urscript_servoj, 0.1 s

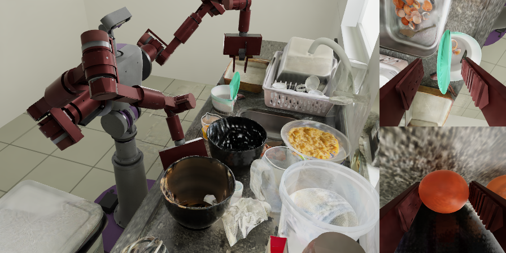R joints 36 81 -34 -107 92 75 -33, 445 -272 182, 42 -33 -85, 81 56 18, 52. L joints -54 57 30 -92 -133 93 24, 470 303 399, 0 -1 -100, -95 -30 1, 44. Camera 699 -1010 975, -28 78 -56, 94 34 0
servoj([0.6274, 1.4154, -0.6000, -1.8621, 1.6074, 1.3088, -0.5678]) # right
rq_move(111) # right
servoj([-0.9361, 1.0024, 0.5278, -1.6023, -2.3288, 1.6281, 0.4241]) # left
rq_move(133) # left

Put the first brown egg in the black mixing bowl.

servoj([0.6353, 1.4217, -0.5926, -1.8649, 1.6204, 1.3187, -0.5624]) # right
rq_move(120) # right
rq_move(132) # left
